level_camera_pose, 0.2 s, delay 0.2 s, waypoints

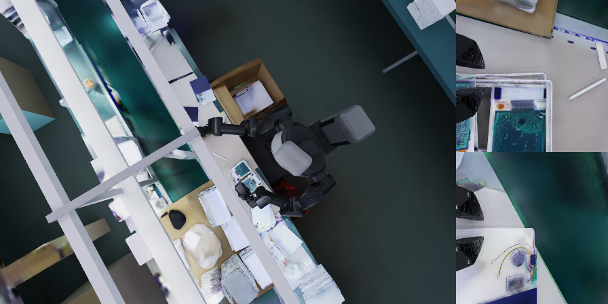R -300 1501 245, -65 76 0, 2 1 100, 21. L 81 1430 -173, -28 90 33, 77 0 63, 24. Camera 1529, 0 100 6, 100 0 0
R425875311435576500502501600021 L520858207472590533577500563024

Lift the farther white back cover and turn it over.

R425875312436577501501501600021 L520860207473590534577500564023
